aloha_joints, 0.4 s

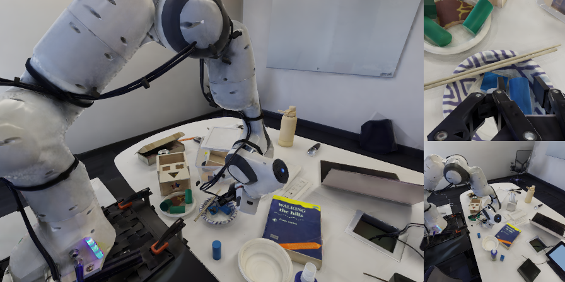R joints -26 48 5 -120 55 136 20, 454 -39 62, 1 68 -73, 100 -4 -3, 40. Camera -11 -470 647, 62 64 -45, 71 -71 -2
[-0.446, 0.835, 0.086, -2.091, 0.954, 2.369, 0.345, 0.46]

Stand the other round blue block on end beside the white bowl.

[-0.452, 0.928, 0.096, -2.017, 0.966, 2.399, 0.306, 0.45]
